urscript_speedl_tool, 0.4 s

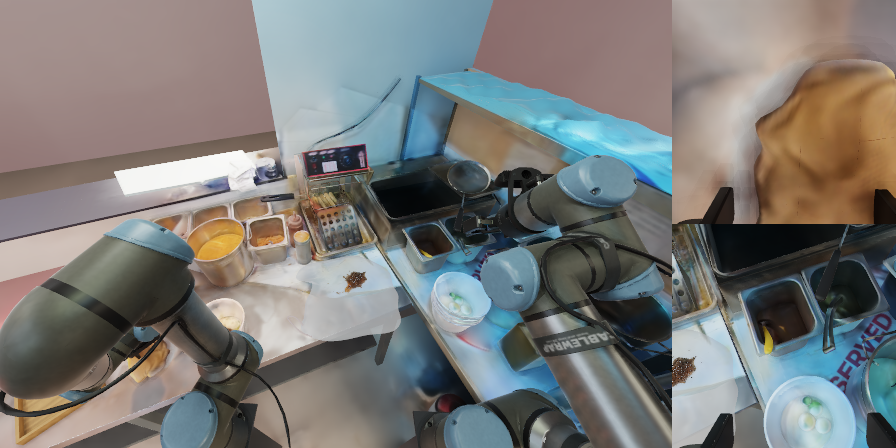R 365 494 447, 3 87 50, 100 0 -6, 87. L -620 921 336, -3 100 -3, -66 -5 -75, 88. Camera 935, -1 71 70, 100 1 0

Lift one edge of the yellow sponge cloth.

speedl(in_tool([0.000, 0.000, 0.000, 0.00, 0.00, 0.00]), a=5) # right
rq_move(1) # right
speedl(in_tool([-0.001, 0.000, 0.009, 0.00, 0.00, 0.00]), a=5) # left
rq_move(0) # left
